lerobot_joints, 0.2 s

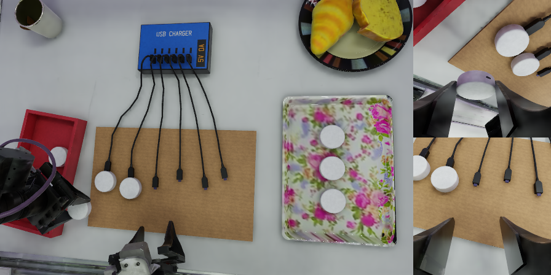R joints 83 99 44 5 62 47, 177 24 65, 91 20 -37, 21 -98 -1, 62. L joints -19 83 58 -60 -1 -64, 219 200 83, 7 -1 -100, 71 -70 6, 48. Camera 300 -206 705, 11 19 -98, 2 -98 -19
{"right_j1.pos": 83.2, "right_j2.pos": 98.5, "right_j3.pos": 43.9, "right_j4.pos": 5.3, "right_j5.pos": 61.7, "right_j6.pos": 46.5, "right_grip.pos": 71, "left_j1.pos": -19.0, "left_j2.pos": 83.4, "left_j3.pos": 58.0, "left_j4.pos": -60.2, "left_j5.pos": -1.4, "left_j6.pos": -64.3, "left_grip.pos": 55}

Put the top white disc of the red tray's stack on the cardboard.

{"right_j1.pos": 83.2, "right_j2.pos": 98.5, "right_j3.pos": 43.9, "right_j4.pos": 5.3, "right_j5.pos": 61.7, "right_j6.pos": 46.5, "right_grip.pos": 71, "left_j1.pos": -33.1, "left_j2.pos": 92.9, "left_j3.pos": 66.1, "left_j4.pos": -58.8, "left_j5.pos": -0.8, "left_j6.pos": -78.4, "left_grip.pos": 39}
